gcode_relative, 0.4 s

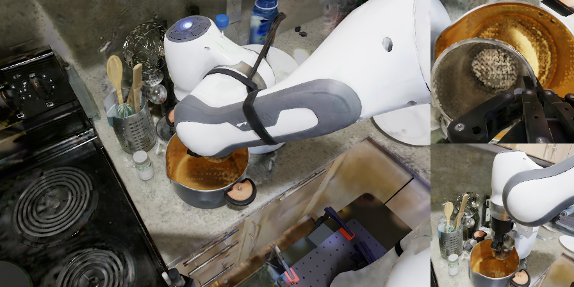R 453 137 192, 1 -9 -100, -51 86 -8, 4. Camera 101 348 784, 49 -32 -81, -55 -83 0

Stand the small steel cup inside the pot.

G91 G1 X3.0 Y1.8 Z-72.9 A0.1 B-0.7 C0.2 S0.0
